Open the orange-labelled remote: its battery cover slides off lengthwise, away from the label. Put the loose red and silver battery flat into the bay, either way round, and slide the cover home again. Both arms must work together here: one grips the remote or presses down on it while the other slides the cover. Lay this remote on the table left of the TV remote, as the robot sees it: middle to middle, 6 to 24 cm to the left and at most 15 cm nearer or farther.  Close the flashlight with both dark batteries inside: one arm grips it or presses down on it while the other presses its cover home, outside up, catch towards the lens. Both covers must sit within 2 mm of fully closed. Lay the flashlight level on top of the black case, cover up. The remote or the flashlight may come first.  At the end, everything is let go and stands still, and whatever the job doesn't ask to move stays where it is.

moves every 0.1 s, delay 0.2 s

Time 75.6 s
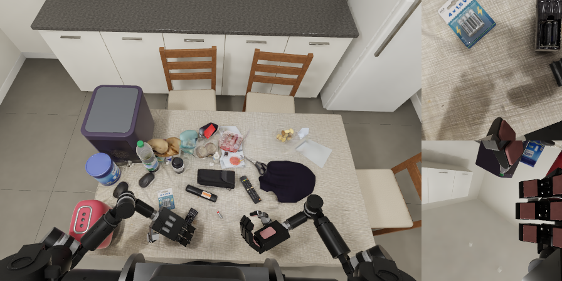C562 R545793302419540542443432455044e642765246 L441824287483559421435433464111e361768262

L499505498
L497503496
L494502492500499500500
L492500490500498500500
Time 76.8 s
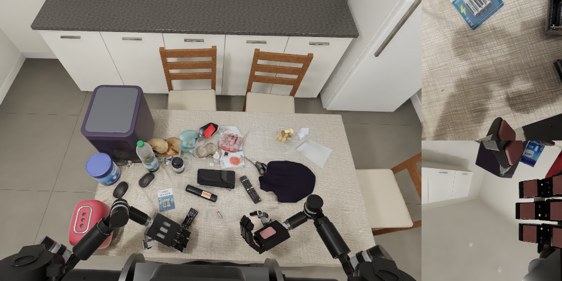C562 R545793302419540542443432455044e642765246 L436827280486559421437433461111e355768253

L492500490500497500500
L493500492
L493500492
L492500490500498500500
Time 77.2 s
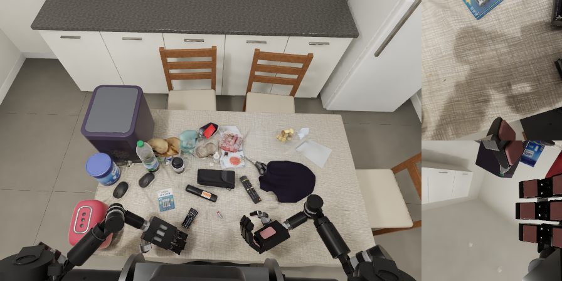C562 R545793302419540542443432455044e642765246 L432827276489559420439433459111e351768248

L494501492
L494501492500499500500
L492500490500498500500
L493500493
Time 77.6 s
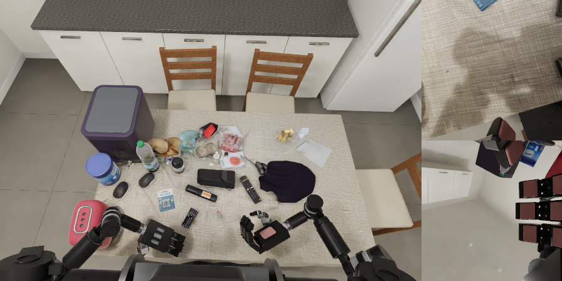C562 R545793302419540542443432455044e642765246 L429827273491559420439433457111e347767243

L494500493500498500500e490496493
L492500490
L493501492
L494501492500498500500
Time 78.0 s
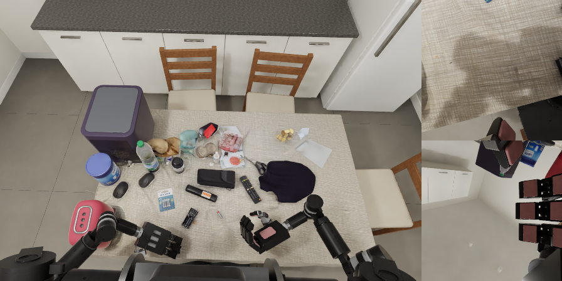C562 R545793302419540542443432455044e642765246 L426827270493559420441433455111e343766239

L492500490500497500500
L494500492
L494500492499499500500
L492500490500498500500
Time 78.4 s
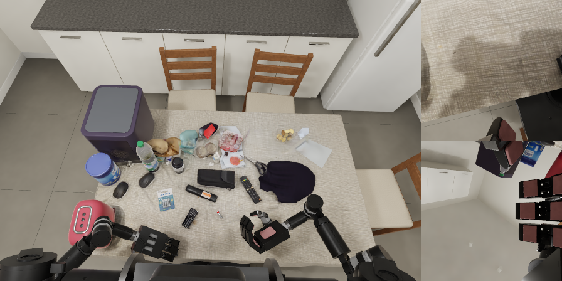C562 R545793302419540542443432455044e642765246 L424827266495560420442433454111e340764235

L494500493
L496500495
L496499495500499500500
L499493497
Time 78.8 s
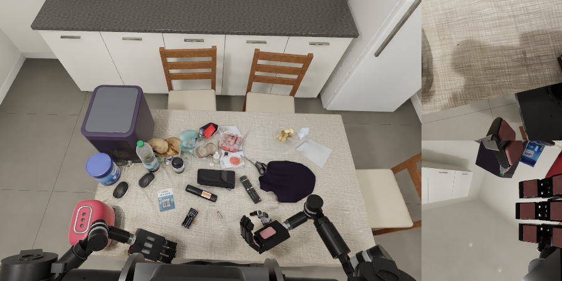C562 R545793302419540542443432455044e642765246 L421827263497559420443433453111e337762231

L502486499
L508479499
L513473497
L509484499e509505500
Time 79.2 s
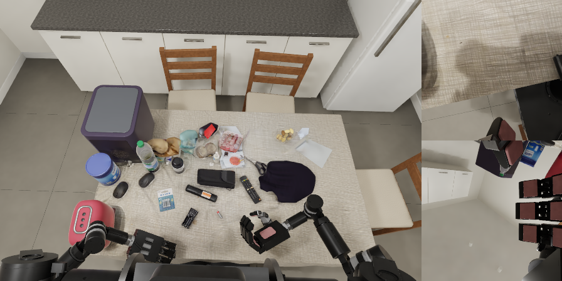C562 R545793302419540542443432455044e642765246 L421823262498559419443433453111e336762230

L502497501e506503498
hold
hold
hold
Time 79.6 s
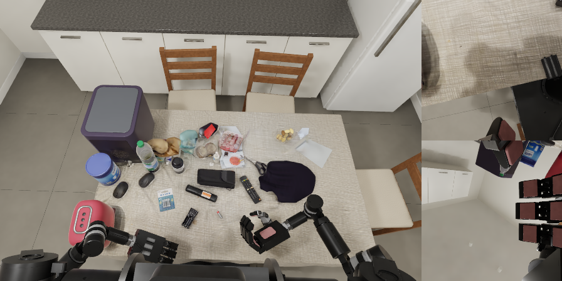C562 R545793302419540542443432455044e642765246 L424817261498559420443433452110e338763230

L499506500500497500500
L499512499500495500500
L498514498499495500500
L498512498499495500500
L498511498500496501500
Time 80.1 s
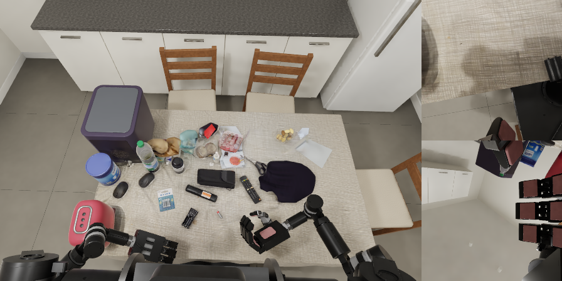C562 R545793302419540542443432455044e642765246 L423820261502559420445433449111e338762227

L498513499500497500500
L500508499
L500504498e507503494
L500505500e508503495
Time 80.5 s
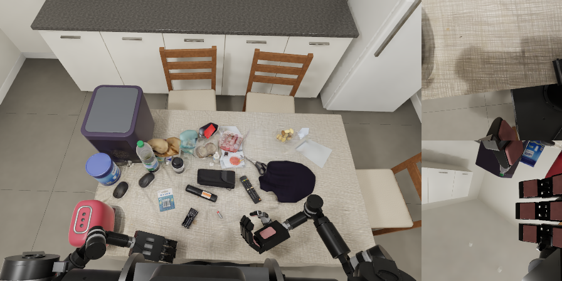C562 R545793302419540542443432455044e642765246 L423826261506559420448433447111e338762223

L500504496
L498502493500499500500
L497500489500498501500
L497500488500497501500
